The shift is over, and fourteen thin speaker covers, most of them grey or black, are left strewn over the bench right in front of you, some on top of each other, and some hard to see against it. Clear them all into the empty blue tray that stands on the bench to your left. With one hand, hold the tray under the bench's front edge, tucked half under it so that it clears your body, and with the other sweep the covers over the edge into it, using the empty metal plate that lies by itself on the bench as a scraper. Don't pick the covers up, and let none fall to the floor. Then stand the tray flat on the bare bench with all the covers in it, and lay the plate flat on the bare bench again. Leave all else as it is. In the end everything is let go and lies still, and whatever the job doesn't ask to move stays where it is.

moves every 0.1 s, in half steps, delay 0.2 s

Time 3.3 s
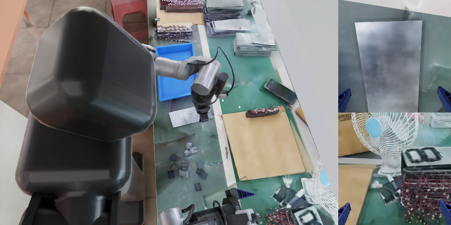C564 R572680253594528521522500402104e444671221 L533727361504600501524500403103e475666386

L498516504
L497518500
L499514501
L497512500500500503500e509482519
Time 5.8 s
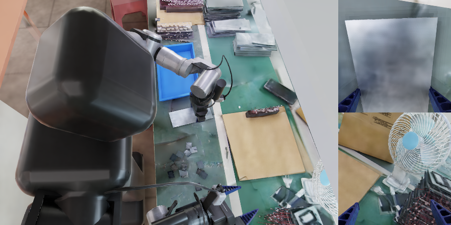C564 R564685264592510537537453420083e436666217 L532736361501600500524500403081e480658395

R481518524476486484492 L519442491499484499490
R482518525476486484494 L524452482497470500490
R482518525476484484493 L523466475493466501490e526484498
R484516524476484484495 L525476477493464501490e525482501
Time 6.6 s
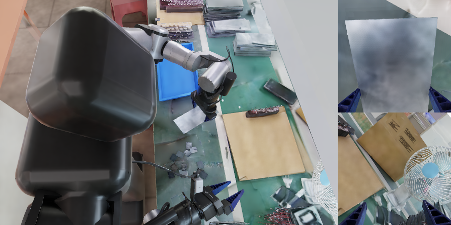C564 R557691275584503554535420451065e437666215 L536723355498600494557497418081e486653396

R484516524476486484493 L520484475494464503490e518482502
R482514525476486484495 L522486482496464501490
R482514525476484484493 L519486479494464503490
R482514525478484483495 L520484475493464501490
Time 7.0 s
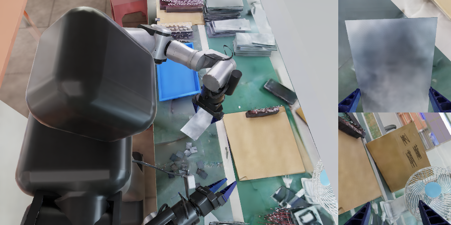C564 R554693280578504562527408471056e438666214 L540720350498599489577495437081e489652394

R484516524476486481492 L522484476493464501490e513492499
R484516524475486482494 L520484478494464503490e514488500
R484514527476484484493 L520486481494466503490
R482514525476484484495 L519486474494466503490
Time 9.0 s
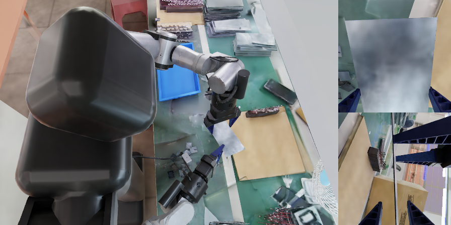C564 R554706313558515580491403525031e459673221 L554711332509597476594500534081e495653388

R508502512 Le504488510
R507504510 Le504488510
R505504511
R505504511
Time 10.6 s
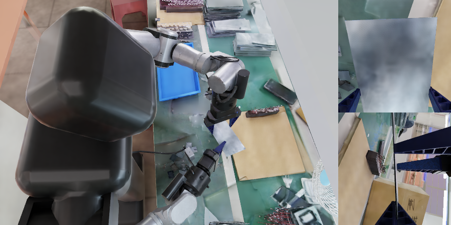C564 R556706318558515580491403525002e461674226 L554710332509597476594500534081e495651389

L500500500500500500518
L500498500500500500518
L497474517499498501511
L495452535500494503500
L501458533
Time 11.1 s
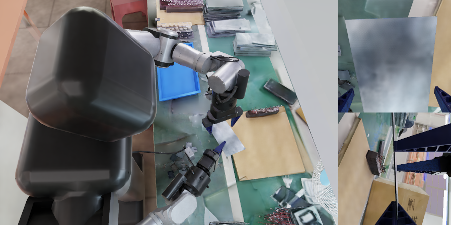C564 R556706318558515580491403525002e461674226 L554709332509597476594500534097e495651390

L493482539501492501500
L485498559501484504500e474482542
R496496493498504510499 L480504569500480506492e466480546
R489494486498506518499 L482504567501482507492
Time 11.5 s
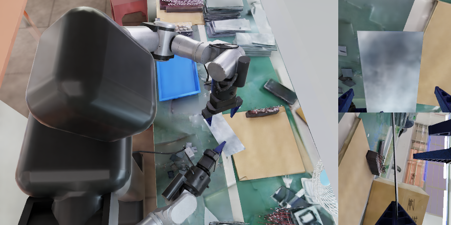C564 R556706318558515580491403525002e462674225 L552703340508597477592502540097e493647395

R483484491500504520499 L483504566501482507491
R483484491498504521499 L482504567500480506495
R483484491497504520499 L482506567500480506493
R483484491498504518499 L482506567503480506495
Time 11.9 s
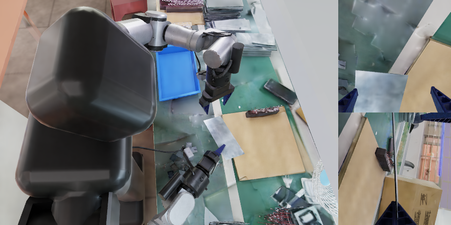C564 R555706314560525576506404526002e468669214 L548704354507597478585506552087e486644404

R485484490500504520499 L482506567501480507493
R485486487498504521499 L482506567500482506495
R486484488497504520499 L483504569501482504494
R486484488498506521499 L482504567501480507500
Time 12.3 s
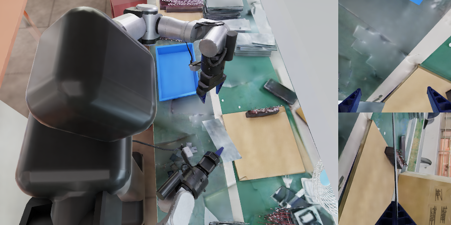C564 R552704311558535573523406527002e478661204 L544705368505598480577509563078e479642409

R486484488500506520499 L482506567501480507494
R485486487498506518499 L480506569500480506495
R486486486498506521499 L476506567501480504493
R488486487498504521499 L473508567501480504495
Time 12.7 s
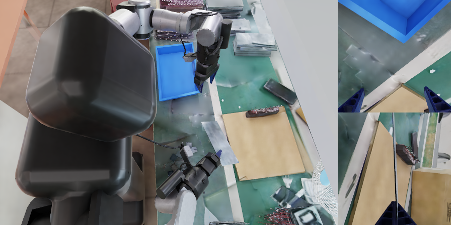C564 R549702308556546569539412527002e485655200 L541706382504598481567512573071e473639413

R489484486498506518499 L473508564498480504495
R488486484498506521499 L472508566500480503500
R489486486498506521499 L467508564500480503495
R492482486498506518499 L465510561500482503500
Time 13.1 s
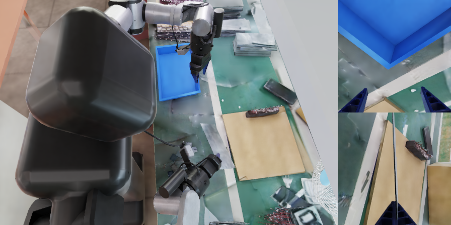C564 R546701304550556566554420527002e491648197 L535707395504598481555513582064e466636417

R489484486498506518499 L465510561500482503495
R492484483498506518499 L463510560499480501500
R492484486498506521499 L460510560499480501495
R493484484497508520499 L458510560499482501500
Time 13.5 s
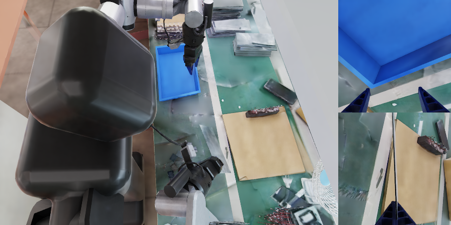C564 R543699300543565562568431525002e495642195 L528709408505598481544515589058e458634419

R493484484498508518499 L458510557499482499500
R490484484500506520499 L455512557499480499500
R492484483498506518499 L453514556499480499495
R493486484497506520499 L455512554499480499495
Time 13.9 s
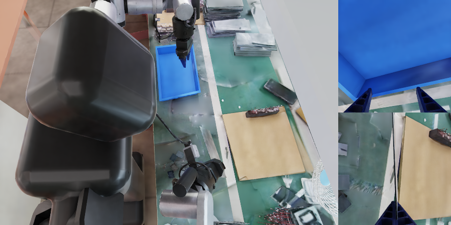C564 R541697297535573559580444522002e499636194 L520711419507598481532516594054e450632419

R492486486497506520499 L455512554497480500495
R496486482498508518499 L455512554497482500500
R495486480497508520499 L453512556499482499500
R496486482497508520499 L455512554499480499500
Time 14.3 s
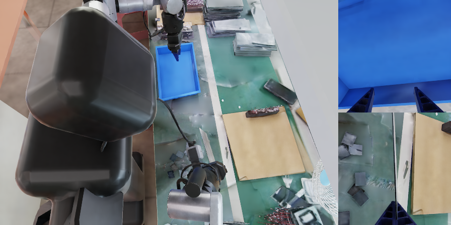C564 R538694293525579556588458520002e502629193 L511714430511597481519517597048e443632419

R496486484498508518499 L455512554499480499495
R495488480497508520499 L455512554499480499495
R495488480497506520499 L452512554499480499495
R496488482498508518499 L453512556499480499500
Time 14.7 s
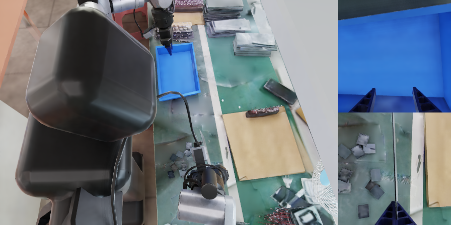C564 R535692289515583553595473515002e503624192 L502716441515597481506518598044e438632418

R496488484497508517499 L458510551497482500500e500512494
R497490486497506514499 L465508542497484500500
R499492490500504511499 L475506532499488499500
R502496493500502506499 L484504518499494499500
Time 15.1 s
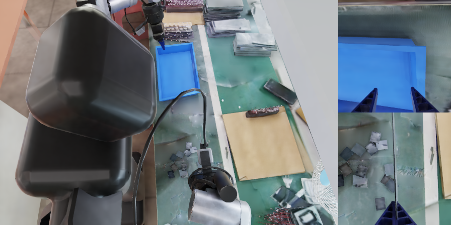C564 R532690286505586551599488511002e504621192 L493718452517597482494519598041e437633417

R502496493498502504499 L488504514499494499495
R499494493498502507499 L487504515499494499495
R500494494500504506499 L485504517499494499500
R502496496498504504499 L488502514500494500500
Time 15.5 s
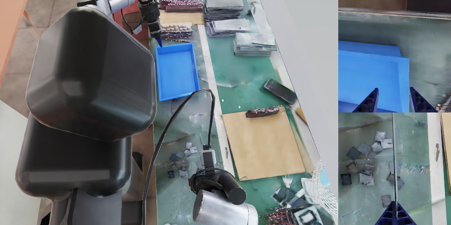C564 R531690284501586551599494509002e505620192 L490719456519597482489520597038e438634417

R500496497 L491500511
R501496499500500503499 L493500510500496500500
R500496497501502504499 L493502510
R502498496501502504499 L493502510499496499500
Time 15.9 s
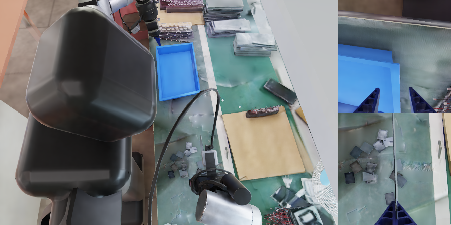C564 R531689283499587550600497508002e505619192 L487720459520596483486520597036e439634417

R500498497 L491500508
L494500506
hold
hold
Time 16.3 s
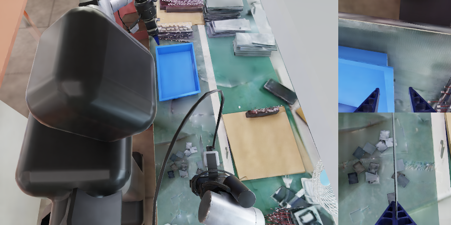C564 R531689283497586550600500507002e505619192 L486720460520596482484521596036e440634417

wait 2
L526500495504502502500
L554502490507504502500
L550526488506506500500
L529550489
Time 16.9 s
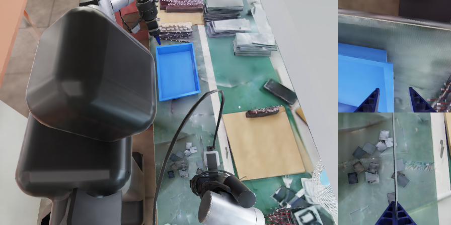C564 R531688283497586550600500507002e505619192 L489720460520597484484519597036e441635417

L514562486
L513562488
L507538493500500500464
L502512496500500500464
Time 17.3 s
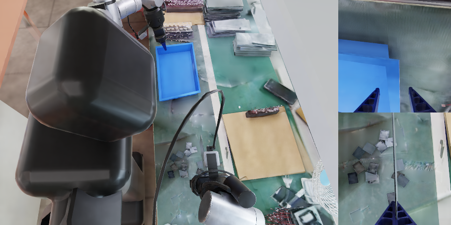C564 R531688283497586550600500507002e505619192 L496730458520597486486517597036e446639416

L500502500500500500479
L499502501500500500486
L500502500500500500486
L500502500500500500486
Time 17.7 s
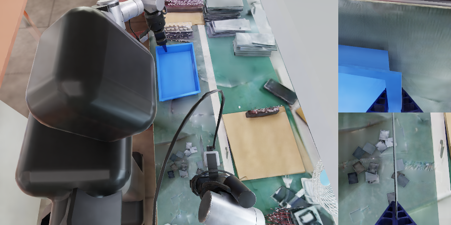C564 R531688283497586550600500507002e505619192 L496733457520597485486518597015e448641415

L486494480493500498490
L473486460486498497490
L464484451482498495490
L466484453483500494488
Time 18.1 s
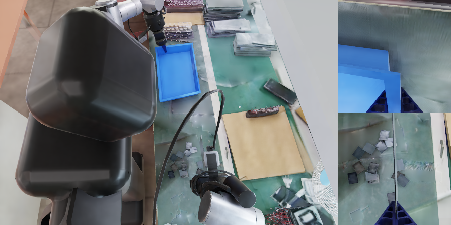C564 R531688283497586550600500507002e505619192 L495732455521596482486521597013e446641415

L467482454483500494489
L467480454482498495489
L470474457482498495490
L474472461485498495490
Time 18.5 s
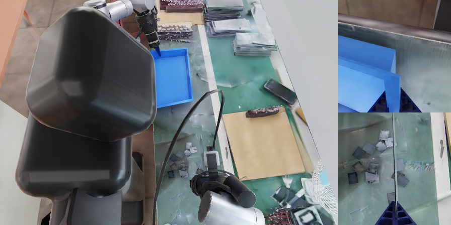C564 R531688283497586550600500507002e505619192 L488729445524592470486534593012e436641413

L485482476492500497490
L484462471487500495490
L481434463480498494490
L485456478489498497490
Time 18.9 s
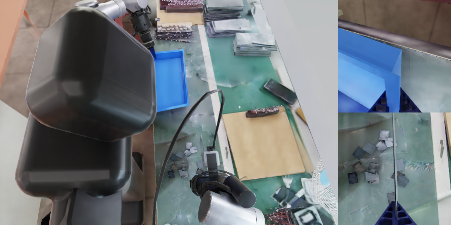C564 R531688283497586550600500507002e505619192 L483724437527588462486543589011e430640412

L497486494e494504494
L501496499e502508496
L507494499
L506494500
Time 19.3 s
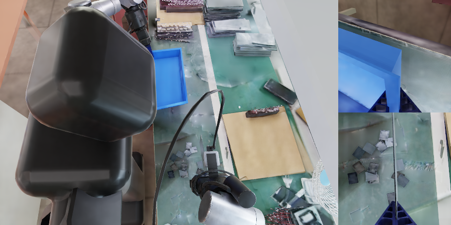C564 R531688283497586550600500507002e505619192 L480718434528586457486548586011e426638411

L504496499
hold
hold
hold
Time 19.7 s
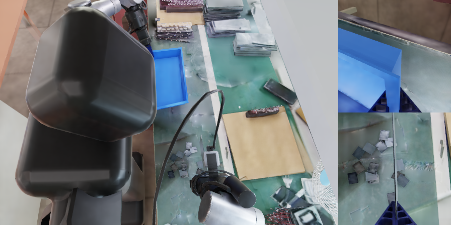C564 R531688283497586550600500507002e505619192 L480717434529585456486549586011e425638410

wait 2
L475504488
L448508475
L434512469
L437510469
L437508469
L438508470
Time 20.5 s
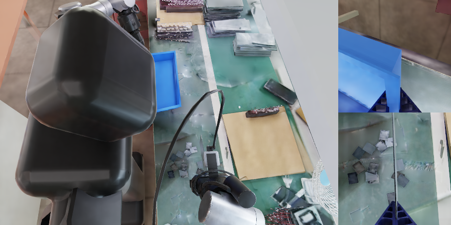C564 R531688283497586550600500507002e505619192 L471719428529585456486549586011e417638405

L438510470
L438510470
L437510469500500503490
L437510469
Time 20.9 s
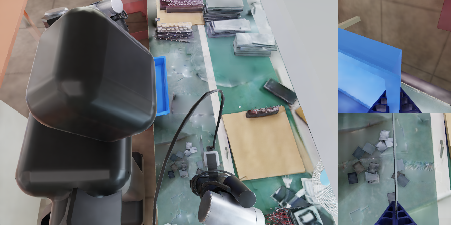C564 R531688283497586550600500507002e505619192 L458721422529585456486549586011e408638398

L437510469
L437510469
L438518470
L441526470
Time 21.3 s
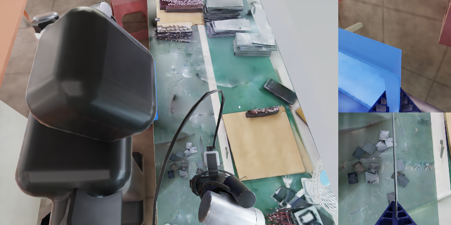C564 R531688283497586550600500507002e505619192 L445723415529585456486549586011e402636391

L454544475
L464558477
L483566483
L493570487
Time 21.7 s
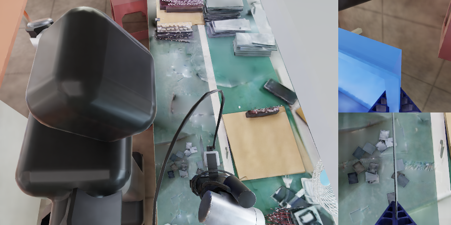C564 R531688283497586550600500507002e505619192 L435730410528585457486549586011e399638386

L500570492
L500570489
L514566489
L529560489
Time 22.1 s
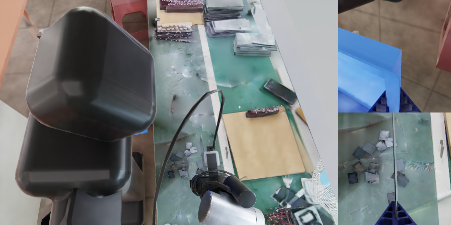C564 R531688283497586550600500507002e505619192 L434744408529585457486549586011e405646387

L548540493
L560524496
L568510496
L568504496e517518498
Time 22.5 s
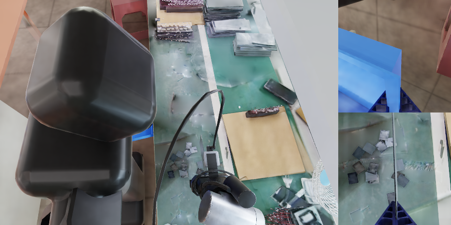C564 R531688283497586550600500507002e505619192 L441754407529585456485549586011e412652388

L568500499e520518498
L574498499
R511526500501510501499 L572500497
R523552503503520500499 L569502494
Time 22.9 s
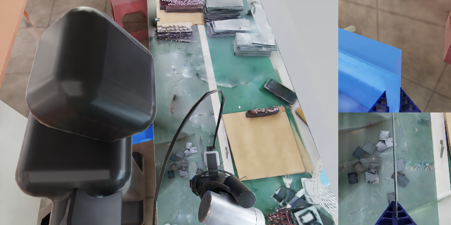C564 R531688283497586550600500507002e504620192 L456755407528585456485549586011e416656389

R521566505504522502499 L557500476
R521566505506522503499 L548500457
R523566503507522502499 L525502437
R523566503506522500499 L511500431
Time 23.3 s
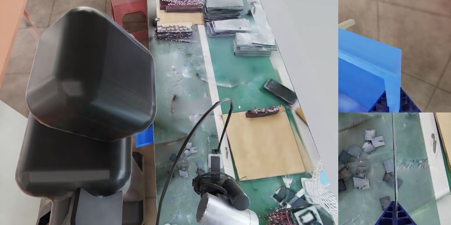C564 R536698284504585552600499493002e503625192 L469755404529585456485549586011e419658388

R521566505504522502499 L502500426
R521566505504522502499 L503500428
R516560502504518502499 L503500428
R507554502503510500499 L503500428
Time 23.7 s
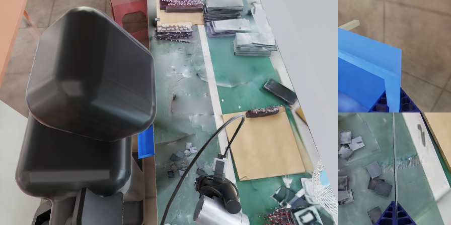C564 R542711285513583554597499477002e501633194 L472755390528585456485549586011e413659380

R503542500 L503498425
R499534501 L503498425
R500522500501500501514 L506500425
R497512500500500503506 L504500427e479486481
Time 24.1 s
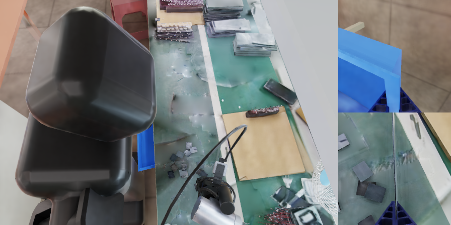C564 R544721285517582555596500471002e499640196 L473755376528586456485549586011e409659371

R499518499 L506498425e478482491
R499526501 L499498424
R497520500 L501498452
R497508500 L502498459
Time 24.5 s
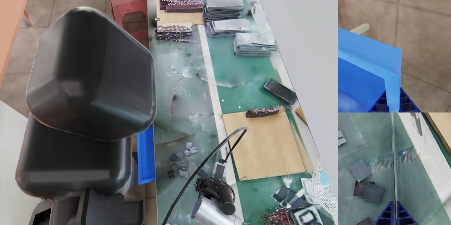C564 R544724285516582555596500471005e499641197 L474756362528586457485548586011e405657366

L504500458e490486513
L505498448e490484521
L498498469
L499498473
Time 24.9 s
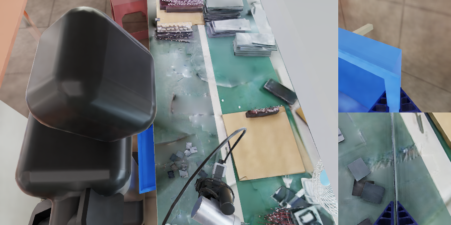C564 R544725285516582555596501471005e499642198 L475756353529586457485549586011e403656364

L501500477
L502498470e497492517
L501498477e498490527
L498500480
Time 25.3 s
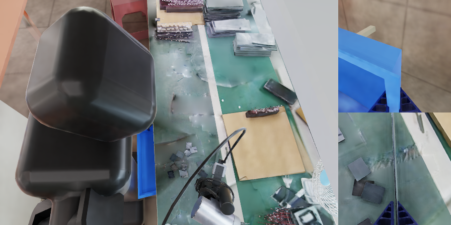C564 R543726285516582555596501471005e498642198 L475755348528585456485549586011e402655364

L499500482
L502498482
L502498482e501496513
L500498483e501496518
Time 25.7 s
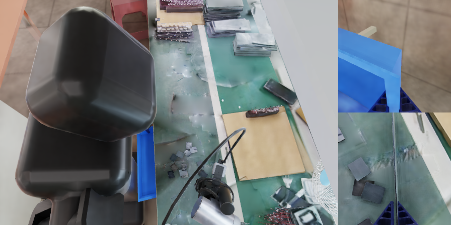C564 R543726285516582555596501471005e498642198 L475756345528586456486549586011e402654367

L500498489
L503498492
L502498496
L502498496
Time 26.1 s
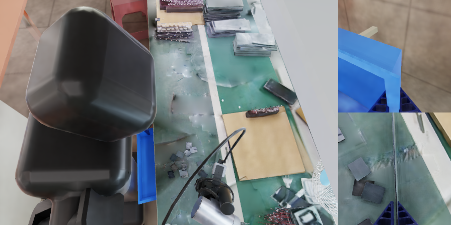C564 R543726285516582555596501471005e498642198 L475755343528585456485549586011e402653369

L500500494
L499500496
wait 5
R486500505
R470500509
R452498516
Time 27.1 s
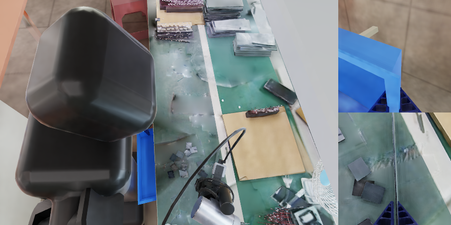C564 R543726285517582555596500471005e498642198 L475755343528585456486549586011e402653369

R443498516
R435498518
R429498521
R426498524
